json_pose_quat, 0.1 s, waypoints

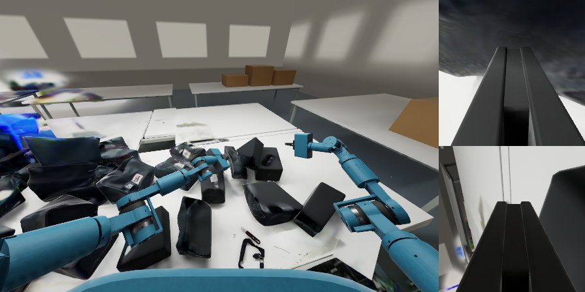R 846 -452 199, 81 39 -43, -44 -7 -90, 0. L 775 -48 129, 70 -51 -50, -72 -53 -46, 0. Base. Camera 56 2 714, 83 0 -56, 0 -100 0
{"right": {"position": [0.846, -0.452, 0.199], "rotation": [0.469, -0.686, 0.495, -0.254], "gripper": 0.000}, "left": {"position": [0.775, -0.048, 0.129], "rotation": [0.021, 0.717, -0.486, 0.499], "gripper": 0.000}, "base": [0.000, 0.000, 0.000]}

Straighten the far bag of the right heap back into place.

{"right": {"position": [0.846, -0.450, 0.191], "rotation": [0.467, -0.688, 0.492, -0.256]}, "left": {"rotation": [0.023, 0.717, -0.489, 0.496]}}
